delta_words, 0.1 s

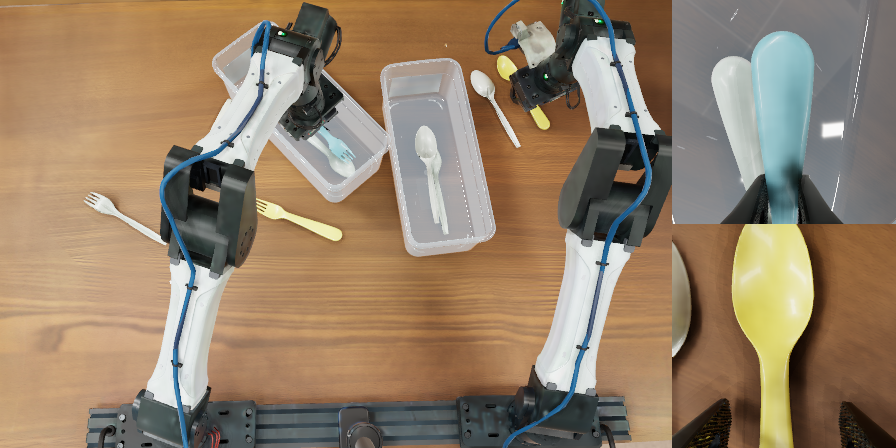R 339 888 533, -8 96 26, 90 -3 42, 50. L -35 866 459, 12 99 10, 74 -16 66, 14. Camera 903, 0 95 31, 100 0 0

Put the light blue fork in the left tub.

R down 3 near 3 tipaway 0 open 1 L right 0 tipaway 0 close 14
